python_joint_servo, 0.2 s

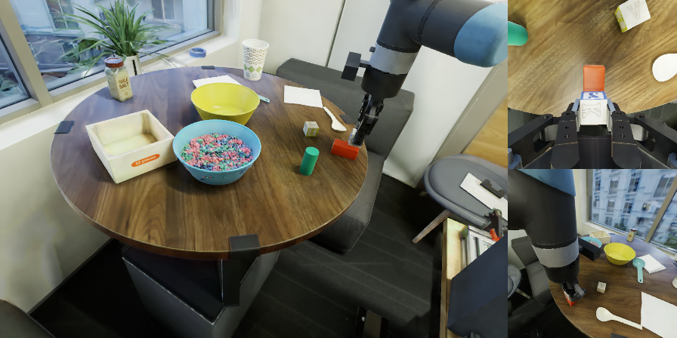R joints -208 -87 132 -135 -90 -41, 413 -66 65, 0 0 -100, 23 -97 0, 27. Camera 352 516 392, 36 -66 -66, -83 -56 10
arm.servo_j([-3.622, -1.522, 2.312, -2.358, -1.572, -0.717])
arm.gripper.move(0.027)

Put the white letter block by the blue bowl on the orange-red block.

arm.servo_j([-3.622, -1.511, 2.318, -2.375, -1.572, -0.708])
arm.gripper.move(0.000)
